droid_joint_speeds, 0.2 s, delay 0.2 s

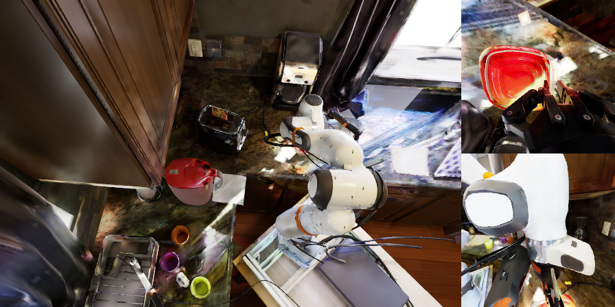R joints -18 -17 -26 -149 -8 135 -17, 311 -288 113, 1 0 -100, 35 94 0, 25. Camera -40 417 1392, 35 -29 -89, -63 -77 0

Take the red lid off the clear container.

[0.00, -0.01, 0.00, -0.01, 0.00, 0.00, 0.01, 0.72]
